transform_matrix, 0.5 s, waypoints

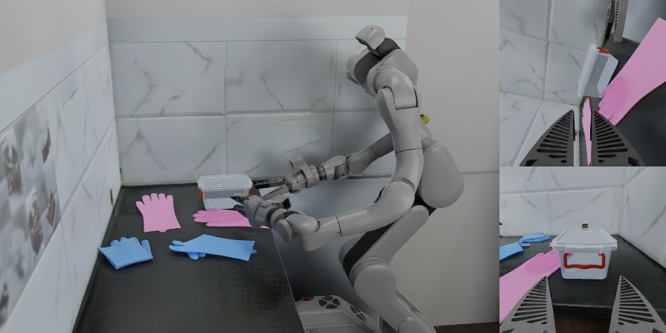R 348 -237 41, 96 8 -26, 7 -100 -2, 119. L 467 22 118, 44 -89 -15, -28 2 -96, 30. Camera 598 1721 872, -10 -93 -34, -99 10 0
right matrix: 0.258 0.072 0.963 0.348 -0.003 -0.997 0.075 -0.237 0.966 -0.023 -0.257 0.041; gripper: 0.119
left matrix: -0.854 -0.278 0.440 0.467 -0.463 0.020 -0.886 0.022 0.237 -0.961 -0.145 0.118; gripper: 0.030

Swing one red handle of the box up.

right matrix: 0.248 0.081 0.965 0.413 -0.020 -0.996 0.088 -0.232 0.969 -0.041 -0.245 0.030; gripper: 0.120
left matrix: -0.854 -0.279 0.440 0.467 -0.463 0.019 -0.886 0.022 0.238 -0.960 -0.145 0.119
